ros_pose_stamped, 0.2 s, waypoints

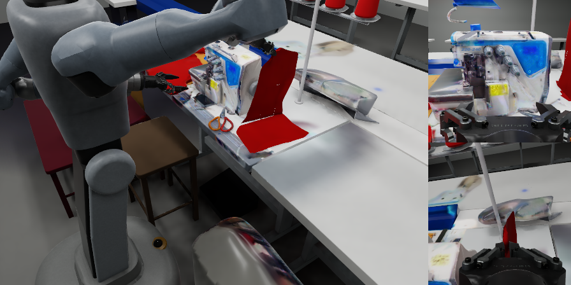R 622 -75 319, 79 20 -58, 11 -98 -19, 9. L 419 220 134, 96 -11 -25, -12 -99 -1, 103. Camera -109 -857 751, 42 67 -61, 85 -53 0
right_pose: {position: {x: 0.6218, y: -0.0751, z: 0.3194}, orientation: {x: -0.890, y: -0.007, z: -0.443, w: 0.109}}
right_gripper: {position: 0.0088}
left_pose: {position: {x: 0.4193, y: 0.2201, z: 0.1340}, orientation: {x: 0.788, y: -0.048, z: 0.613, w: 0.034}}
left_gripper: {position: 0.1032}

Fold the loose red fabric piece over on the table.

right_pose: {position: {x: 0.6175, y: -0.1062, z: 0.3017}, orientation: {x: -0.891, y: 0.009, z: -0.442, w: 0.103}}
right_gripper: {position: 0.0000}
